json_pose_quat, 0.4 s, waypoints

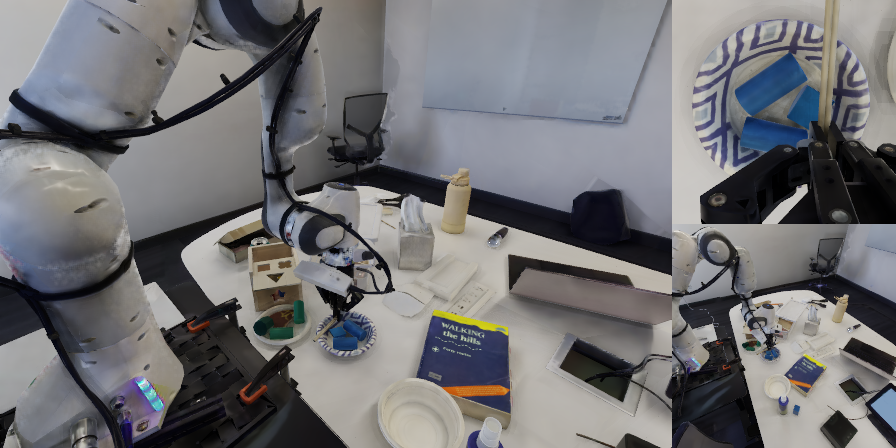R 434 -13 66, -7 -1 -100, -21 98 1, 8. Camera -11 -470 647, 62 64 -45, 71 -71 -2
{"arm": {"position": [0.434, -0.013, 0.066], "rotation": [0.034, 0.106, -0.994, 0.001], "gripper": 0.008}}

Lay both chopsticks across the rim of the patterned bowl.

{"arm": {"position": [0.422, -0.003, 0.062], "rotation": [0.003, 0.133, -0.991, 0.000], "gripper": 0.000}}
